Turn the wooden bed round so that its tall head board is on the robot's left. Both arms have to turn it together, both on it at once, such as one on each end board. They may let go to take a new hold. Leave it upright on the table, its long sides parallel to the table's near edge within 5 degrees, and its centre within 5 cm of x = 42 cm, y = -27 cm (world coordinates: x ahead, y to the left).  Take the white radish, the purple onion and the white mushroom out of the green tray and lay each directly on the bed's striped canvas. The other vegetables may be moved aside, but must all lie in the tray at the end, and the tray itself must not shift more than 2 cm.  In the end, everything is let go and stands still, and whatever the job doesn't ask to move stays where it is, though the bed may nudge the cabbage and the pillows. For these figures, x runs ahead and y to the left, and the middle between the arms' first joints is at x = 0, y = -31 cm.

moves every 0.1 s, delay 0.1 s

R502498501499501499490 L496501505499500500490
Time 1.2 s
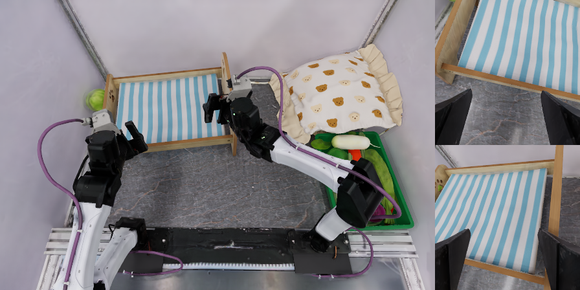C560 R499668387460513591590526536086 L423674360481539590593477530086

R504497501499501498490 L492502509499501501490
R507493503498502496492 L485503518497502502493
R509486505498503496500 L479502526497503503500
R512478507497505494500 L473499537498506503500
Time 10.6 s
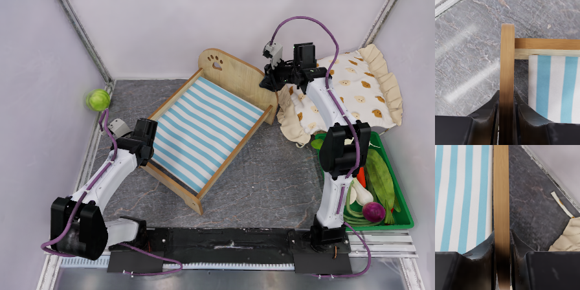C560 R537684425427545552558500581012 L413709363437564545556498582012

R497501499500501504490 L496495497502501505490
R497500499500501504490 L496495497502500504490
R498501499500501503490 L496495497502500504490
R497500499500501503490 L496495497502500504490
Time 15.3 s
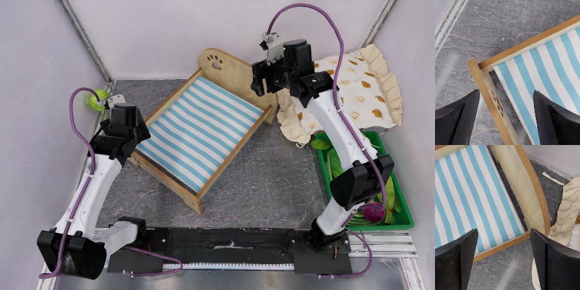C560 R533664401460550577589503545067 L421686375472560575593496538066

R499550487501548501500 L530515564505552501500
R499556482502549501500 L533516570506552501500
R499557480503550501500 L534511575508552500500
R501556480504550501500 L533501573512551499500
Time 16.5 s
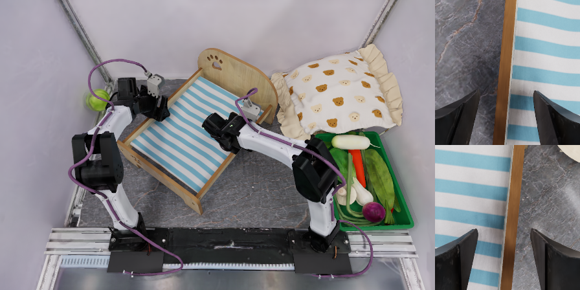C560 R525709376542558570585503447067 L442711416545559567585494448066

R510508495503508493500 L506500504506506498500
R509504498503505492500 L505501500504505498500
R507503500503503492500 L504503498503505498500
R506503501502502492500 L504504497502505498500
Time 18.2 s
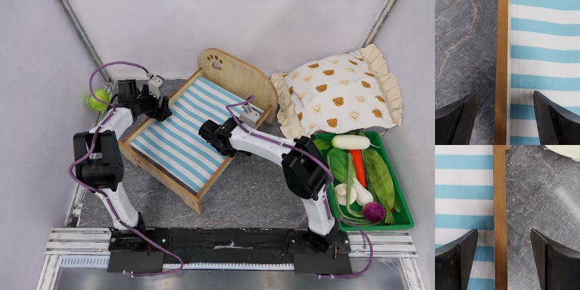C560 R527711375550553568581500441056 L444711417550554568582496443055

R500501499499500500460 L499501499499500501460
R500501500500500500470 L500500499499500501471
R500501500500500500476 L500500499499500500476
R501501498499500499489 L502500499499500500489
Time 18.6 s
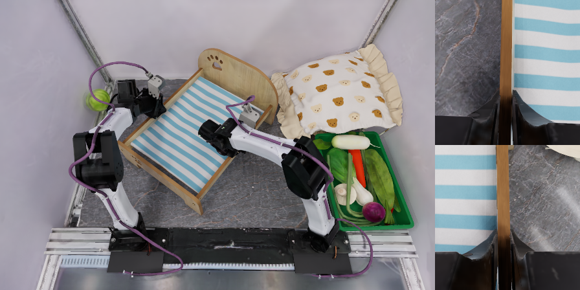C560 R526711375550553568581500441012 L443711417549554568582497443012

R501501498499500499488 L502500499499500500488
R501501499499500499488 L502500499499500500488
R502488499 L502487499
R502474499 L502473499
R502465502499497499490 L500465495499498500490
R504458507500495499490 L499456493501496499490
R506462514502490500490 L497458490503492498490
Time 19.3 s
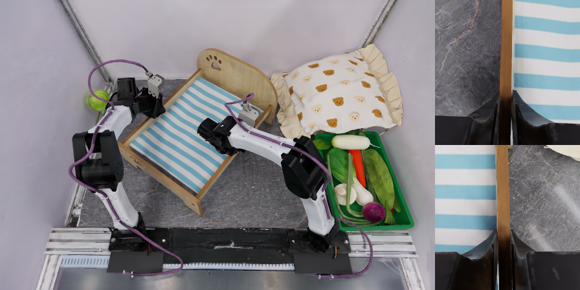C560 R526708375550555567581498442013 L442711415547559566583495445012

R507466521503487500490 L495458486506489498490
R508468528503483501490 L494458480507485498490
R508469532505480501490 L494460476509482498490
R506470538506477501490 L493461476510480498490
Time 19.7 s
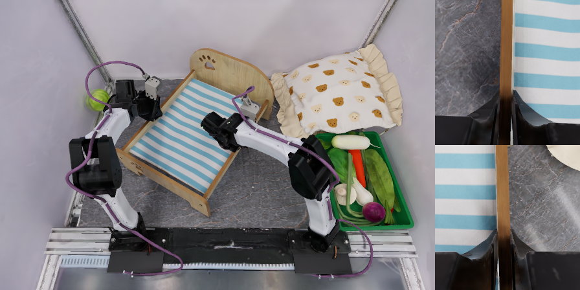C560 R527707379541558570588496452013 L439710408538563568590494456012

R504470543507476501490 L493461477512478498490
R501468549508474501490 L494461477513476499490
R499467552509472501490 L494461477514474499490
R495467554510471501490 L496461476514473500490
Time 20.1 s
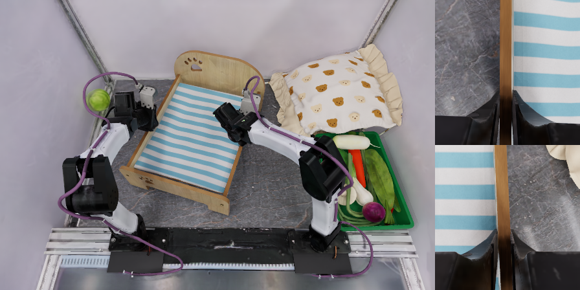C560 R527709389523562575596497473013 L435710397520565573597495478012

R492465554511470501490 L498462476515472500490
R488463555512469502490 L500462475516471501490
R483464557512469502490 L500462475516470502490
R476464559513468503490 L500462476516469503490
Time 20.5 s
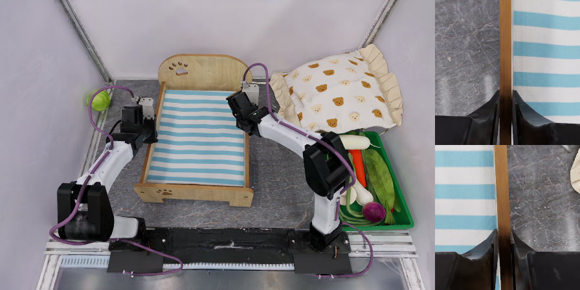C560 R526710400502565576600498500013 L435710383500566575600497503012

R470464560514468504490 L499462477516468504490
R466464558515468505490 L501462478516469504490
R464464555515469506490 L503463478517469504490
R461463551515470506490 L504464480516470504490
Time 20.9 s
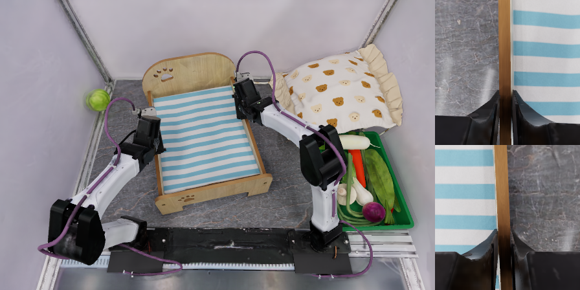C560 R520710413480566572596500527013 L437709372478566572596500529013

R459463547515470507490 L505465480516470504490
R460462541514472507490 L505465483515472504490
R459462539514474508490 L505464486514473505490
R461462535515477509490 L504467490514475505490
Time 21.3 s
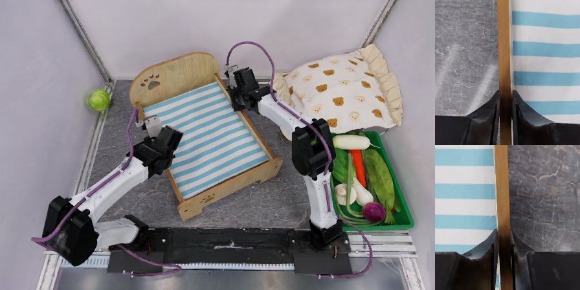C560 R512711422462567564587502549013 L441708363461564566587502550013

R462463532515478509490 L503468492514477505490
R465463528515481509490 L500470494514480506490
R467463526514484510490 L498470496514483506490
R473470522514488510490 L493477501514488507490
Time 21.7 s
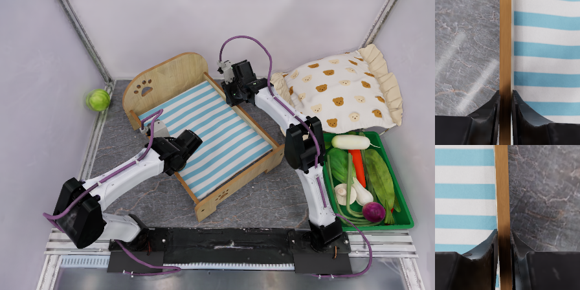C560 R506711427452567557579503562013 L445707358450565557576502565012

R478477519514492510490 L490483505513493507490
R481482518514494510490 L489488508513496508490
R481487518514495510490 L488491510513497508490
R482490517513496510490 L488494510513497509490
